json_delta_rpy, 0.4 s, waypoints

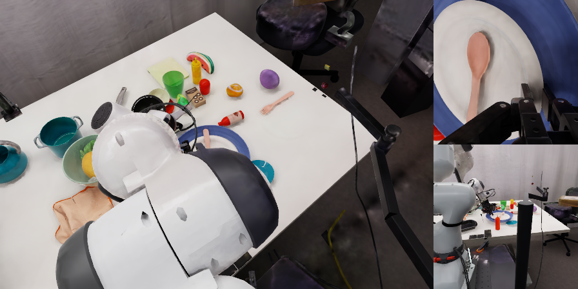R 576 -205 35, -16 -44 -89, 31 83 -46, 15. Camera 142 11 857, 43 -34 -83, -63 -78 -1

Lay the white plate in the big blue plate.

{"arm": {"position": {"x": -0.9, "y": 3.6, "z": -5.8}, "rotation": {"roll": 0.7, "pitch": 0.1, "yaw": 0.4}, "grip": 0.00}}
